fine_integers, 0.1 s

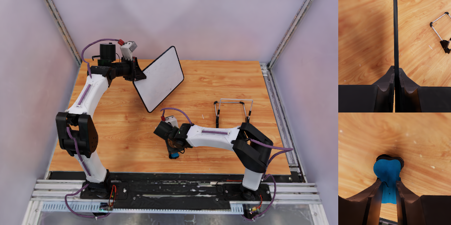R 185 12 26, 35 16 -92, 35 -94 -3, 19. L 456 149 234, 54 -70 -46, -56 -71 43, 5. Camera -169 29 956, 51 0 -86, 1 -100 0
18517,1160,2648,-29401,-5238,-5765,1907,45564,14874,23421,21823,-4515,10229,497

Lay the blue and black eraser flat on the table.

18340,677,2341,-29732,-5359,-5761,0,45573,14884,23415,21816,-4518,10225,0
